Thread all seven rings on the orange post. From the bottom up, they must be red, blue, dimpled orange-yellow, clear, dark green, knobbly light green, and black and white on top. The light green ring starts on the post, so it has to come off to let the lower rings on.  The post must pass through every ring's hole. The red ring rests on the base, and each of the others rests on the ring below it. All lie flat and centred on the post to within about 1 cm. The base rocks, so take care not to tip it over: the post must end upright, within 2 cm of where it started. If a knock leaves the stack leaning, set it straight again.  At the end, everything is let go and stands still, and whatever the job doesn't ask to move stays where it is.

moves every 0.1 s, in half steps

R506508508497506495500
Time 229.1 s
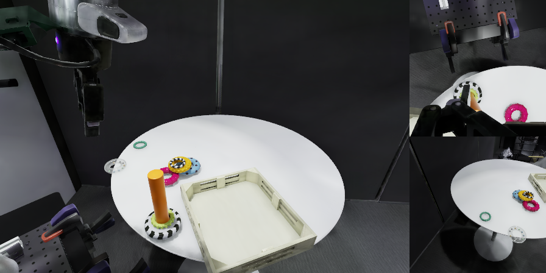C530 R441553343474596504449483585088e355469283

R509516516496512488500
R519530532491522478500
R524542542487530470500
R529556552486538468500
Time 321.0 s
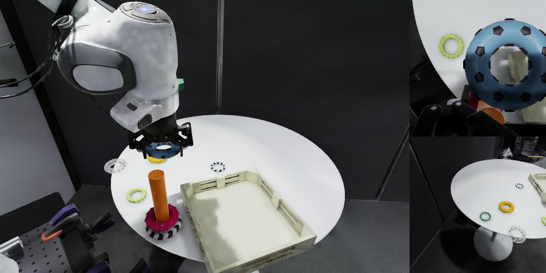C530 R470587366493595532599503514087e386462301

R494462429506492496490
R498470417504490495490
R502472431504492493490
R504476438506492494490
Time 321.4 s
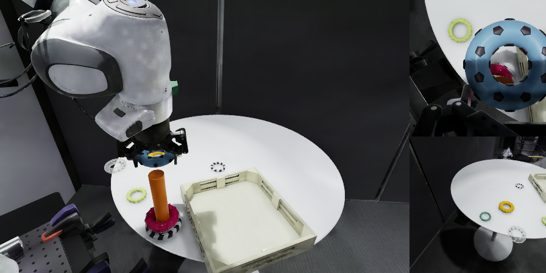C530 R468586355491595531599504516087e380462295

R505482449507492492490
R507486454504492493490
R509486461504492493490
R513492475504494493490
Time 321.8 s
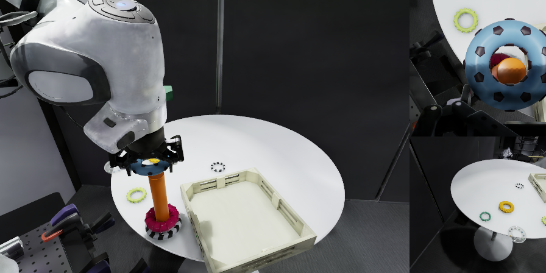C530 R466587349491594531598504518087e378463292

R516496484504496493490
R520500490504496493490
R523502493505498491490
R527504494505498491490
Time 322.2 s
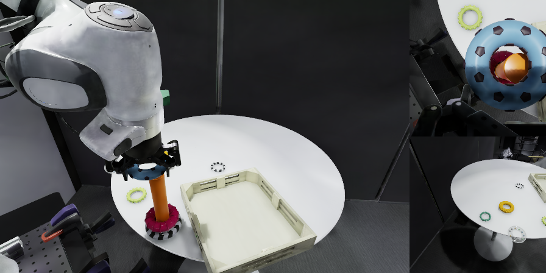C530 R464589348489594532598504520087e377463292

R530502498505498491490
R531500502503500491490
R530498506505500491490
R531496508505500491490
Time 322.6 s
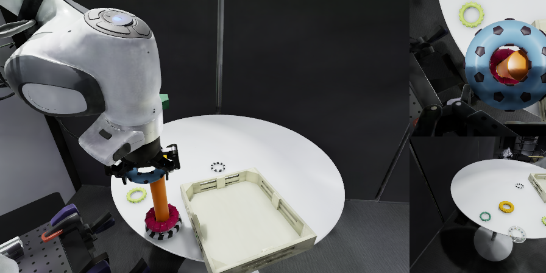C530 R464590347489594531598505520087e378463292

R530492510506500489490
R533490509506500489490
R532490511506500489490
R530488510505500491490
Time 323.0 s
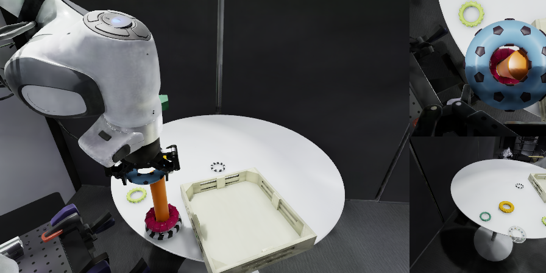C530 R464591347490594531598504520087e378463292

R530488510505500491490
R527490509504500493490
R521492507
R516494503
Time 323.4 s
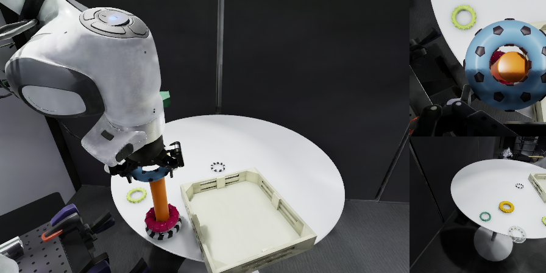C530 R467590348493594534598500520087e378462292

R508498501
R504500499
hold
hold
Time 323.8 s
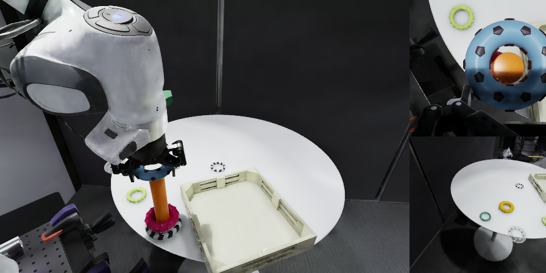C530 R468589348493594533598500520087e379462293

hold
hold
hold
hold
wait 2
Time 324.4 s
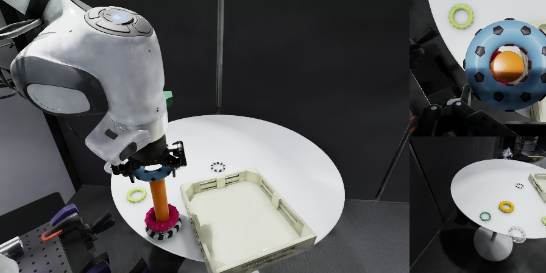C530 R468590348493594533598500520087e379462293

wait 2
R497504501
R497510501
R497518501
R497526501
R500534500
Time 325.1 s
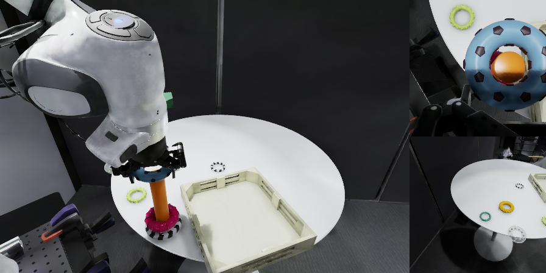C530 R468590348493594534598500520087e380462294

R502538501
R502544501
R501548503
R503566503
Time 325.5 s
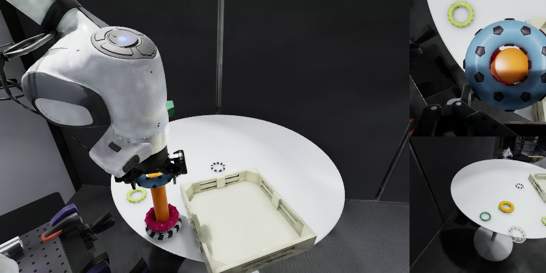C530 R468596348493594534598501520087e384462298

R503582503
R504596499
R506604496
R507604492492498497490
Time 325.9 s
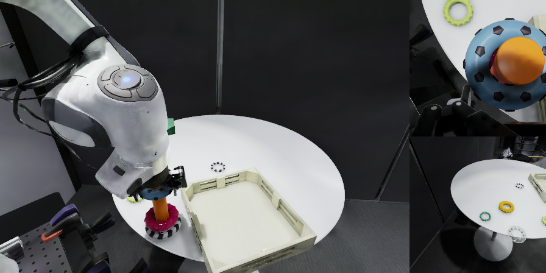C530 R467607349493593536598500519087e393462306

R511594491492498497490
R515578492492498497490
R517564493492498497490
R516552495492498497490
